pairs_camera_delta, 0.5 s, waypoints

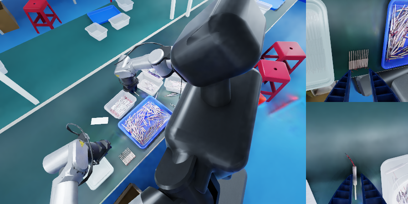R -136 -79 1090, 11 40 91, 69 -69 22, 13. L -226 246 743, 20 25 95, 59 -81 9, 29. Camera 917, 0 -50 -86

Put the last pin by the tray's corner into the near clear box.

R: position x=-2 y=+2 z=+0 rotation rx=+0.0 ry=-0.3 rz=+0.2 grip=-13 | L: position x=+0 y=+0 z=+0 grip=+1
